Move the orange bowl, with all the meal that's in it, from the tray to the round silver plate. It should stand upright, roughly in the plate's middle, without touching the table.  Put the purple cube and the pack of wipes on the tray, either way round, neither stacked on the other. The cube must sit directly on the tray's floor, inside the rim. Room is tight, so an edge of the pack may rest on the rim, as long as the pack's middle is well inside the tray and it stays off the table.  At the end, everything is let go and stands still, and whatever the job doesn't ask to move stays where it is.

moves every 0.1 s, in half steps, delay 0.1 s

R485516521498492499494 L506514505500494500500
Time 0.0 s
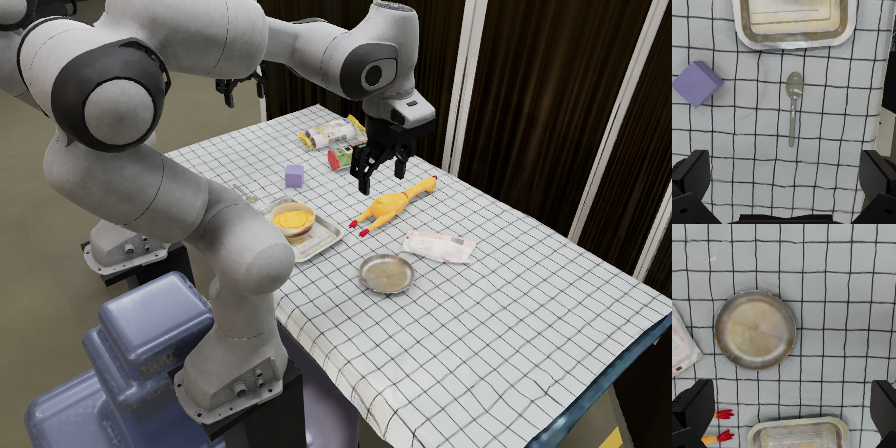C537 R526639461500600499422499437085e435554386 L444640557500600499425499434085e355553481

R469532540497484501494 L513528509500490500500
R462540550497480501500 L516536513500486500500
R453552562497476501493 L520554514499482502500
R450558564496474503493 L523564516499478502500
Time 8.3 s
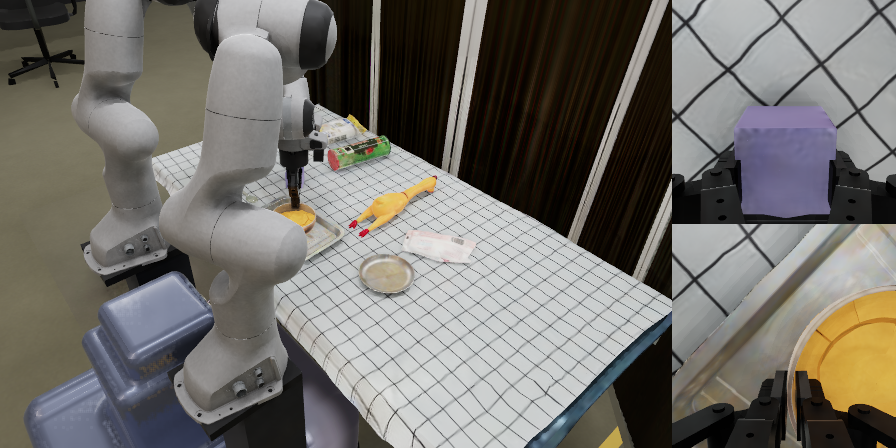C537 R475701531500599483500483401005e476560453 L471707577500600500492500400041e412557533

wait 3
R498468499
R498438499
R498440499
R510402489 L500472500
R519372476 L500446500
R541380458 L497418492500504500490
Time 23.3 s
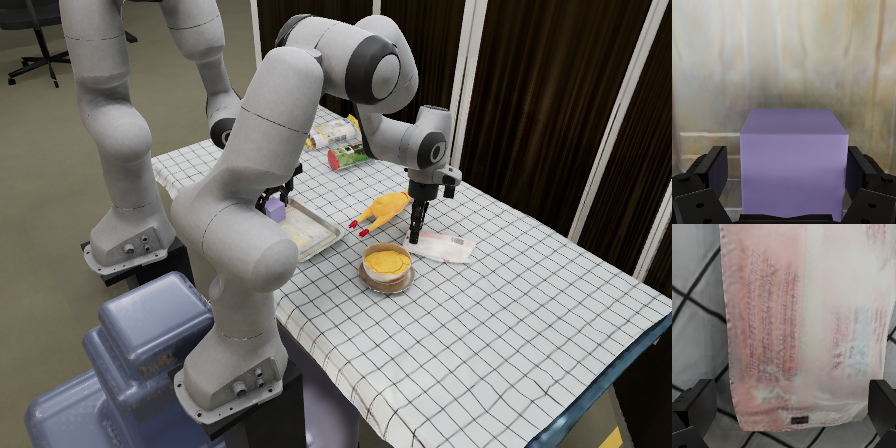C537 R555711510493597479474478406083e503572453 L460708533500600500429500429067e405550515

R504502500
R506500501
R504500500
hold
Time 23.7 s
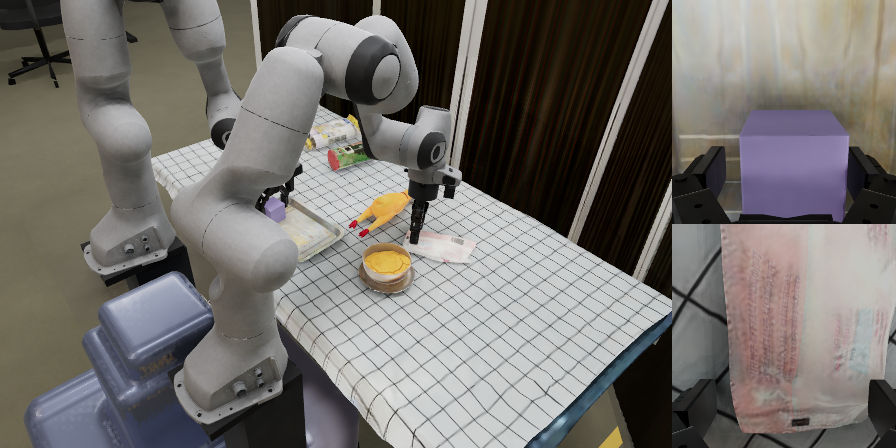C537 R555711510493597478474477406083e503572453 L460708533500600500429499430068e405550516

L499496497
L499496497
L499496497
R497500496 L499466497
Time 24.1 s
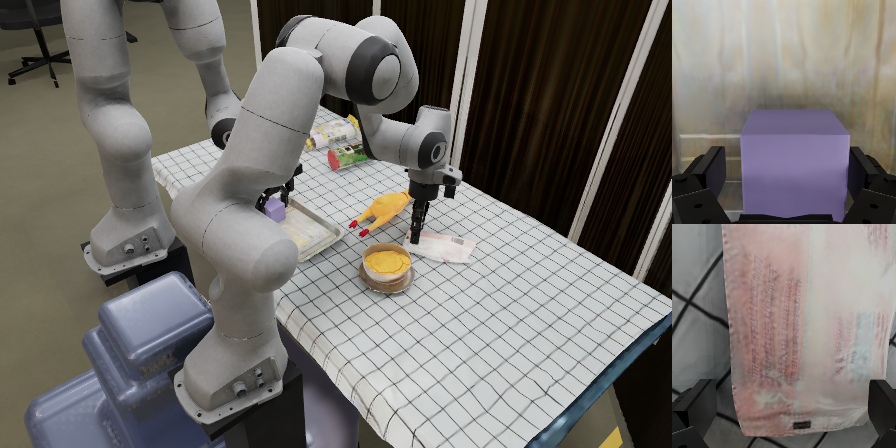C537 R556711510494597478474477406083e503572453 L460708533500600499429499430068e405550515

R496500491 L498436499
R494500490 L495438502
R495500488 L485422508
R494500486 L474412512
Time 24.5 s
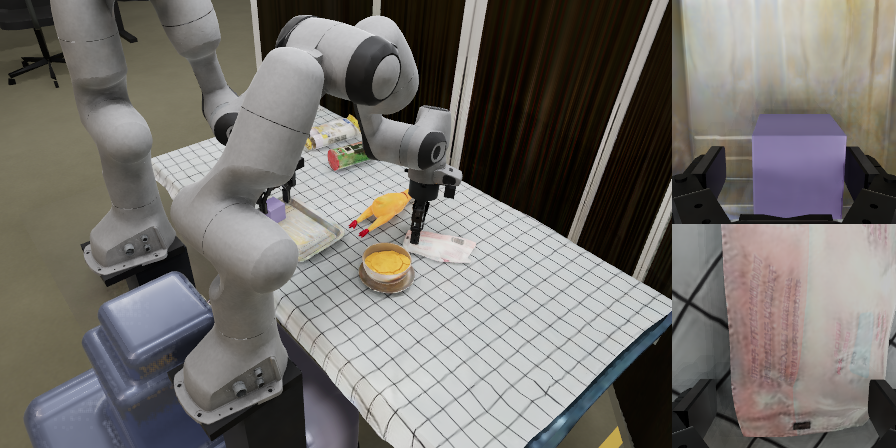C537 R556711510494597478474477406083e503572453 L462703532501600499429500430068e400548510

R493500483 L465404512
R493500483 L467422508
R492498485 L452428516
R492498485 L437434522
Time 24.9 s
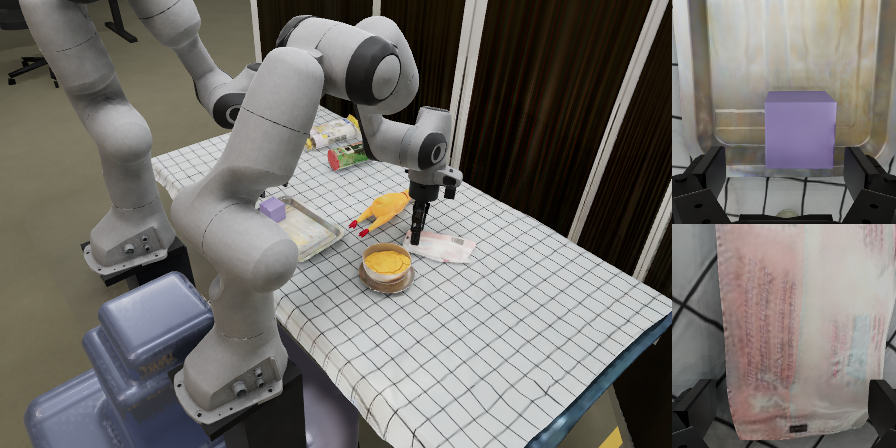C537 R556712509494597478473477406083e504572453 L460691535501600500429500430068e387546501

R492498485504500500500 L425432529
R491498487 L437446522
R491498487507500499500 L433450527
R491498487510500498500 L426452532
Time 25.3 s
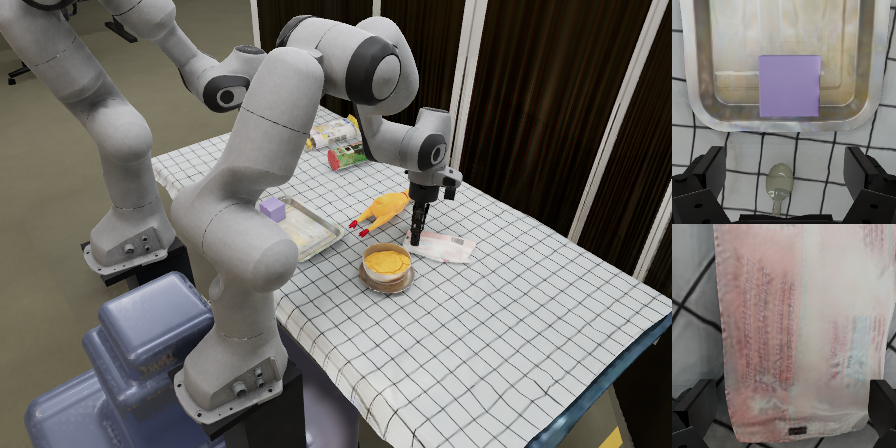C537 R556712509494597478473478406083e504572453 L453682539501600500429500430068e374547493

R490500484513500497500 L419454538
R490498484512500499500 L429460534
R490498484512500499500 L433464531
R491498487512500499500 L440470526
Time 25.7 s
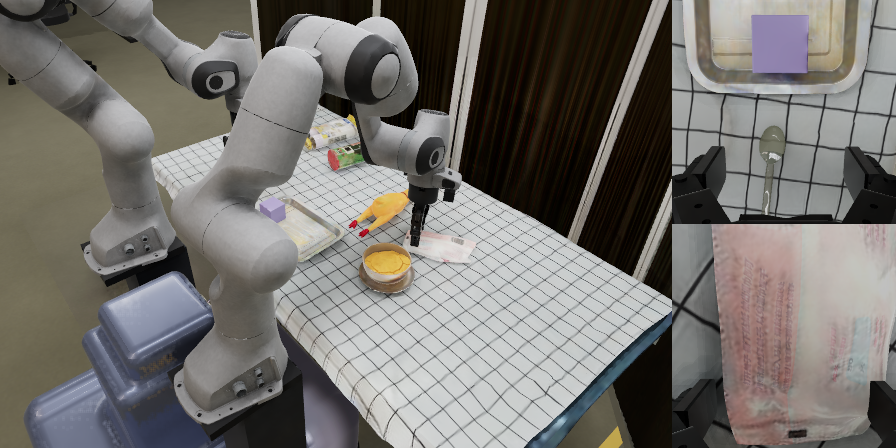C537 R556713509496598482473481406083e503571452 L446676544502600499429500430068e365549486

R490498488511500501500 L444474523
R490496488511500501500 L447478521
R490496488510498503500 L453482517
R488496487508498502500 L457486514
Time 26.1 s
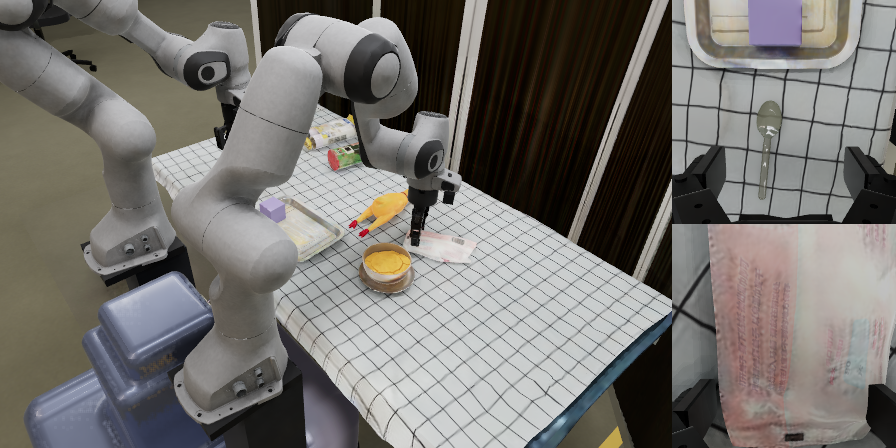C537 R556713508497599484472484405083e503571451 L440672547502600499429501430068e359552481

R487496489508498502500 L461488512
R487496489507498504500 L462490513
R488494492505500503500 L462490513
R489494495 L462492513
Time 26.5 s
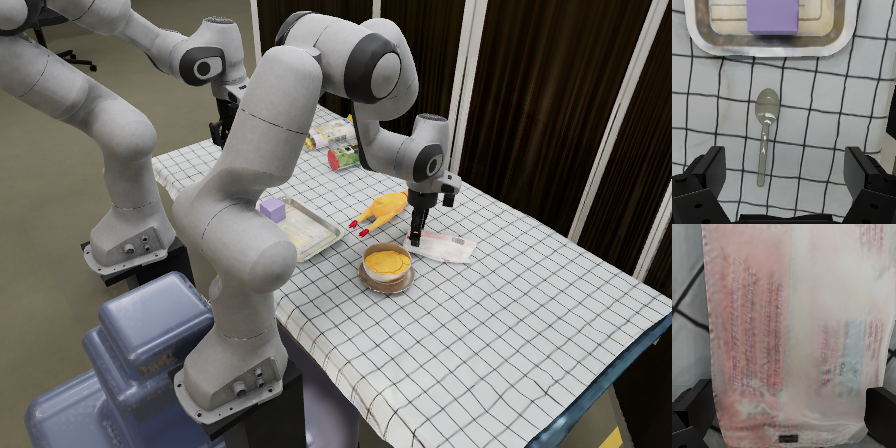C537 R556714507497599488473488405083e503570450 L438670549502600499429501430068e357554479

R492494498 L467494508
R493496501 L470496505
R495500502 L474500503
R497502501 L477500502
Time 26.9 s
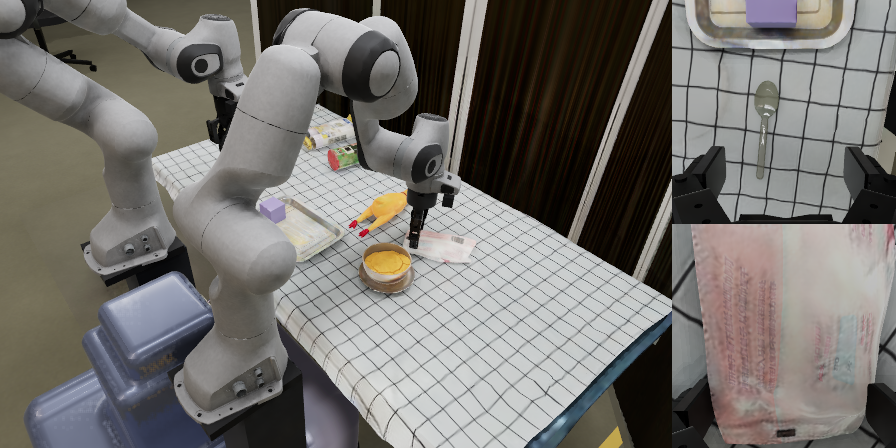C537 R555712507497599489473489404083e503569449 L436669550502600500429501430068e356554477

R499504502 L477502502502500505500
R501506503 L479502503502500505500
R503504504 L481500502
R504504504 L488500501
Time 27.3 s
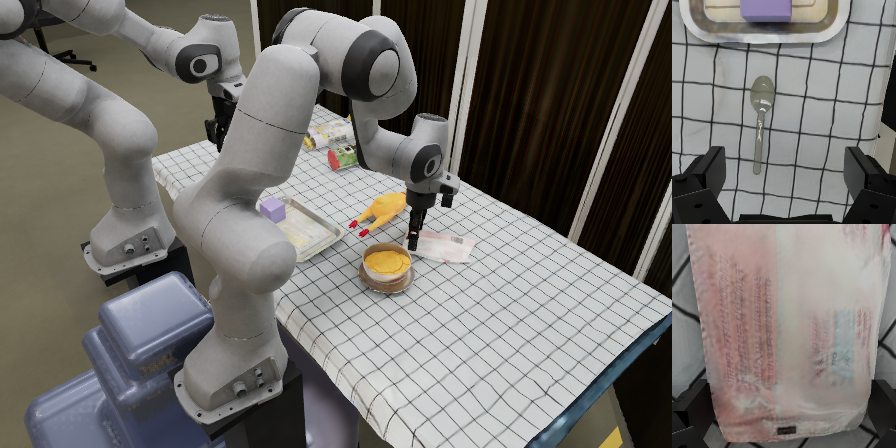C537 R554712506497599489473488404083e503568449 L434669550501600500428500430068e355555477

R504504504 L495500502
R504504504 L498500499
R504504504
R504502504
